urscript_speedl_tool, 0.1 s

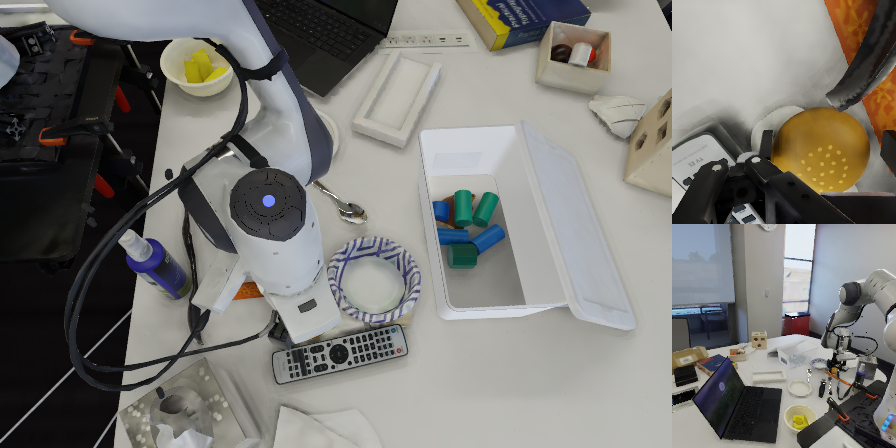R -53 676 185, 1 100 -1, 34 1 94, 78. Camera 689, 0 89 45, 100 0 0

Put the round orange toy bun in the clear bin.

speedl(in_tool([0.000, 0.000, 0.000, 0.00, 0.00, 0.00]), a=5)
rq_move(39)
